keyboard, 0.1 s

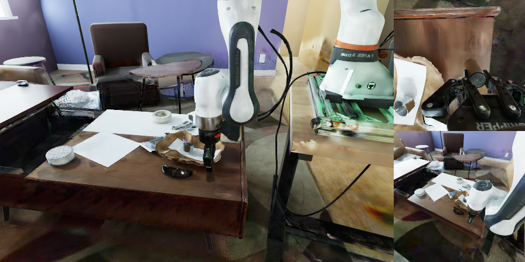R 48 524 682, 4 100 0, -19 1 -98, 33. Camera 621, 0 48 87, 100 0 0

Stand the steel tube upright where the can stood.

> f3 x33
